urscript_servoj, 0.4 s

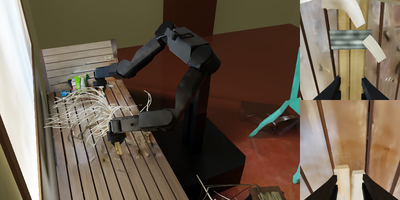R joints -47 17 -79 -32 26 -40 60, 499 -553 22, 0 -1 -100, -99 14 0, 36. L joints 50 -16 -61 52 21 -64 -49, 589 97 76, -1 -16 -99, -99 14 -2, 26. Torso joints 140. Base. Camera 913 1284 1216, -34 -75 -56, -91 41 0
servoj([-0.8131, 0.2998, -1.3803, -0.5627, 0.4616, -0.6976, 1.0430]) # right
rq_move(163) # right
servoj([0.8664, -0.2795, -1.0638, 0.9050, 0.3598, -1.1223, -0.8514]) # left
rq_move(189) # left
set_torso([0.140])
set_base([0.000, 0.000, 0.0000])

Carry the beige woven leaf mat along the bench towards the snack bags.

servoj([-0.8081, 0.3168, -1.3902, -0.5451, 0.4547, -0.6926, 1.0404]) # right
rq_move(229) # right
servoj([0.8563, -0.2664, -1.0716, 0.8930, 0.3557, -1.1147, -0.8584]) # left
rq_move(231) # left
set_base([0.000, 0.000, 0.0002])
